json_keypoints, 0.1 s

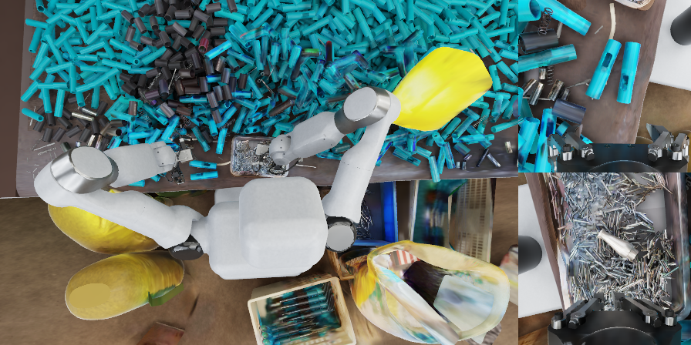R 265 -87 44, 0 0 -100, 98 -20 0, 11. L 241 310 128, 0 0 -100, -97 -23 0, 87. Camera 59 11 1407, 12 -1 -99, -5 -100 1
{"right": {"points": [265.0, -86.7, 163.7, 249.7, -84.0, 43.7, 279.9, -90.2, 43.6]}, "left": {"points": [241.3, 309.5, 248.3, 189.2, 297.5, 128.3, 293.5, 322.3, 128.4]}}

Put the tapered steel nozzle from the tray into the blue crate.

{"right": {"points": [271.3, -80.6, 186.4, 254.7, -79.2, 66.4, 288.1, -83.2, 66.4]}, "left": {"points": [241.4, 309.7, 248.3, 189.0, 297.6, 128.3, 293.9, 322.3, 128.3]}}
